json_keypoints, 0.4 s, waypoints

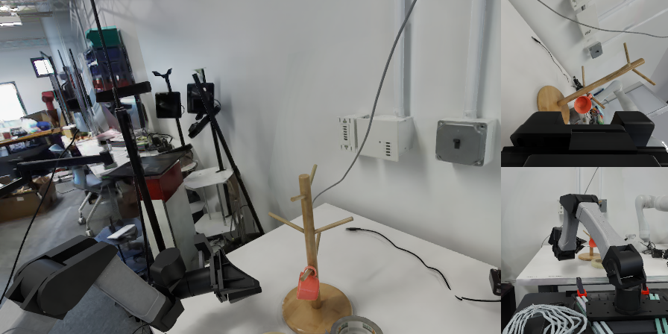R 553 72 109, 86 -50 8, -29 -36 88, 31. Camera 299 -411 578, 49 81 -32, 82 -55 -15
{"arm": {"points": [449.9, 131.6, 99.7, 560.9, 81.0, 87.1, 546.0, 62.6, 131.8]}}

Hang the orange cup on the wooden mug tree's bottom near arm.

{"arm": {"points": [449.5, 127.7, 109.7, 560.3, 76.4, 98.0, 545.0, 58.0, 142.2]}}
